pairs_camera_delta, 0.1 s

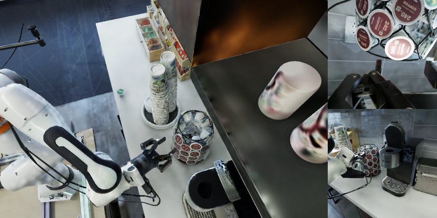R 23 146 840, 78 -49 38, -62 -59 52, 64. Camera 1054, -1 -52 -86

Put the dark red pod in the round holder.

position x=+2 y=+0 z=+1 grip=+1
